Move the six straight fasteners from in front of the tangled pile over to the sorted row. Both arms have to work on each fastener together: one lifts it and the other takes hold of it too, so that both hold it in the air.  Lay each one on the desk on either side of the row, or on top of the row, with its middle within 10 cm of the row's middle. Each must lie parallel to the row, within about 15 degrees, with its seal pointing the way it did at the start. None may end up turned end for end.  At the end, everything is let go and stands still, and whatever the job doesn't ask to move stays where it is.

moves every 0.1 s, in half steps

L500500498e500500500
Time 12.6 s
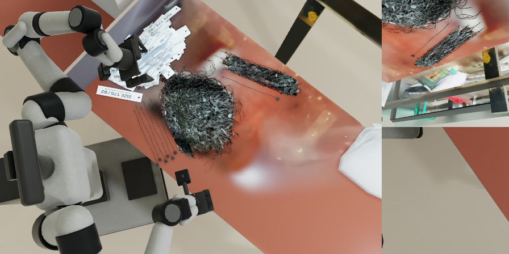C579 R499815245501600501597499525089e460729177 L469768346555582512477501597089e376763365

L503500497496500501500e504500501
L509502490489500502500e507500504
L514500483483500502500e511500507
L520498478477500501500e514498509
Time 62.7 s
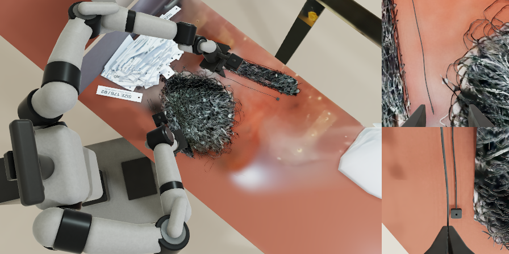C579 R485828294498600500591502541000e485733228 L529815355547582467443500418029e425743371

R616438529503478495500 L404496461501512502500
R624460525499478496500 L407496460500514500500
R621476526499476498500 L409494460500514500500
R611478534500474500500 L406494462501514502500
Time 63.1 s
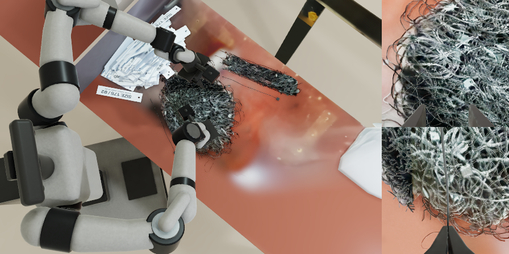C579 R510821299500600500584500554000e484722233 L511814344543582462433500425029e413734374

R597482531500478500500 L420494465501512502500
R584484528500482500500 L433494472500508500500
R554490525502486500500 L453494483500506498500
R533496518500488502500 L465496490
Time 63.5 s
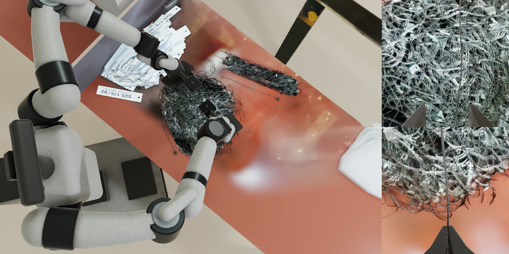C579 R527818303501600500579499562000e484723238 L499812337540581458428499430029e406727374

R512498511500492502500 L484500500
R502498509 L493500503
R497498503 L499500504
R497498503 L499500504
R497498503 L499500504
R497498503
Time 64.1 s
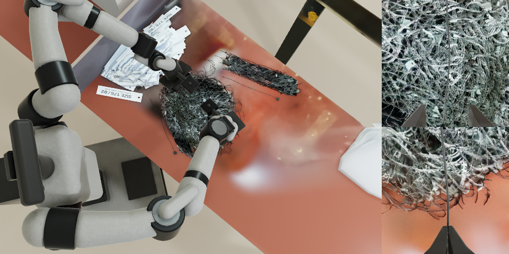C579 R528818304501600499578500563000e484724239 L497812337540582459429500430029e405726374

hold
hold
hold
hold
hold
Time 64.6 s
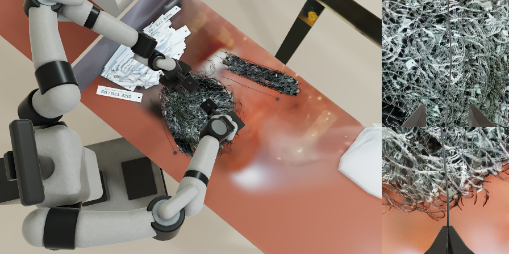C579 R528818304501600500577500564000e484724239 L497812337540582459429500430029e405727374

L506512493500508500487
L511522488500514500487
L513530478498514501493
L514530475498512501500
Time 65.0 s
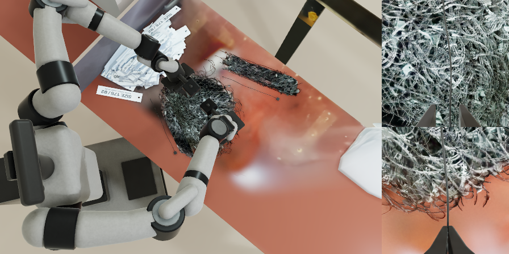C579 R528818304501600500577500564000e484724239 L499816336537582457424501435015e407730374

L513522478498508501500
L509516486
L506508493498500500484
L500506498500500502484
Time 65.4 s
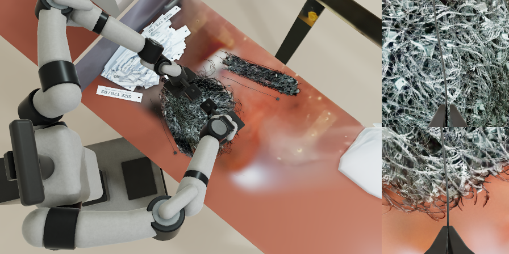C579 R528818304501600500577500564000e484724239 L500819333536582455422500437002e409733374

hold
hold
hold
hold
hold
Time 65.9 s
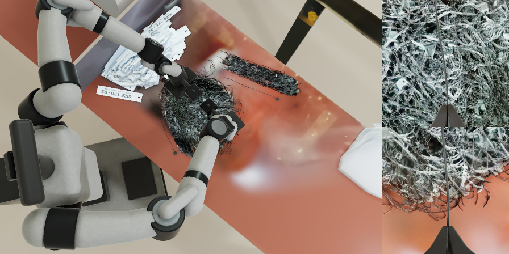C579 R528818304500600500577500564000e484724239 L500819333536582455422500437001e410733374

hold
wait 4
R500500500500500500514
R500500500500500500512
R500500500500500500508
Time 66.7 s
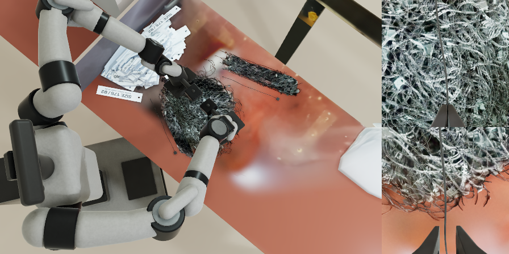C579 R528818304500600500577500564011e484724239 L500819333535582455422500437001e410734374

hold
L502496500
L502496500
R499492498500500500519
R497482493500500500519
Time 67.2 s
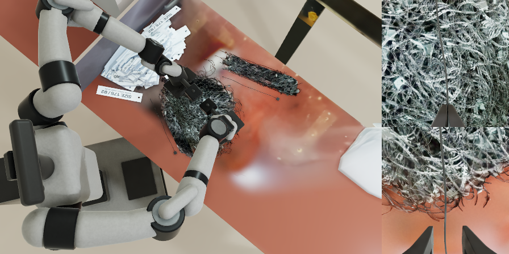C579 R527817305501600500576500565024e484723238 L500819333535582455422500437001e410734374

R476478470500500500510 L514500509500496500499
R458480441 L528500521500494500500
R431494424499510498500 L556500542500488500499
R414504422497516497500 L574502554500482500500
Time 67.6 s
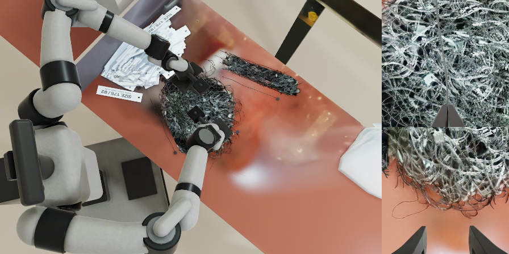C579 R515814296500600501578499563029e482717229 L508820341538583459426500432001e414737374

R390510460498518500500 L593506567500476500499
R388510494498520500500 L601510569498476500499
R390538513498520501500 L605522570498476500500
R396564521498520501500e530590521 L603536567500476502499
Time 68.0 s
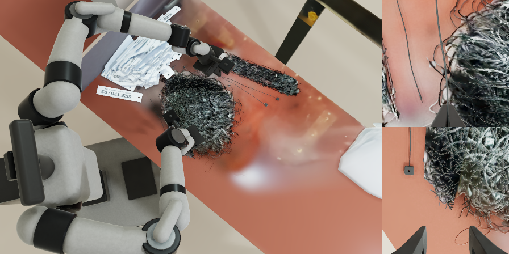C579 R494819294502600500586498551029e482719227 L528823358545583467440501420001e425747371

R418582518500516502500e528610519 L589544552500480502499
R436586512499512504500 L574546534498484500499
R465566500497510503500 L555532521498488500499
R480548497498508501500 L538522511498492500499
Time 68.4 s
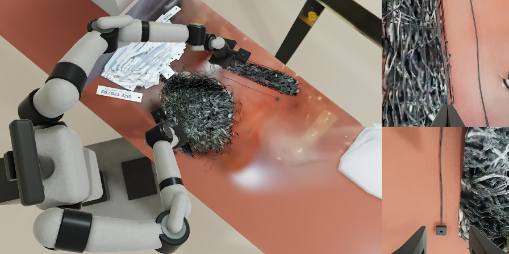C579 R483832298500600502590499544029e486736230 L540832368547584473451500413001e437756364

R493524494498506500500 L522508501
R496512493 L513496497
R502504492 L506494499
R502504492 L506492499
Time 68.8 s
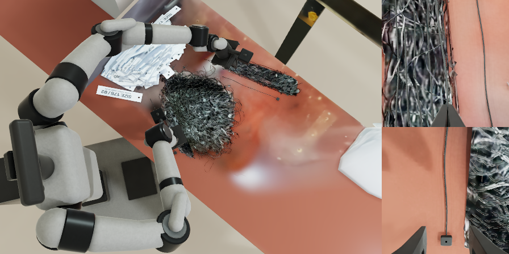C579 R482835298500600502590499543029e486739230 L542833368548584473451499413001e439757362

R502502492 L506492499
R502502492 L504496499
R501502496
hold
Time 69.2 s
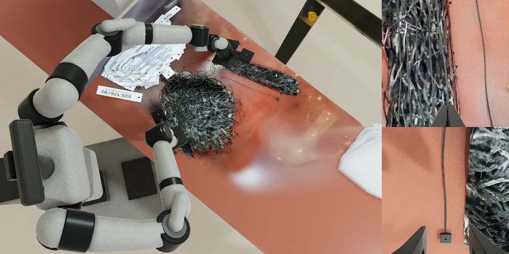C579 R483835298500600501591499542029e486739231 L543832367548583473451500413001e440757362

hold
hold
R498514500498498500487 L500508502
R498528500498496500487 L499518504
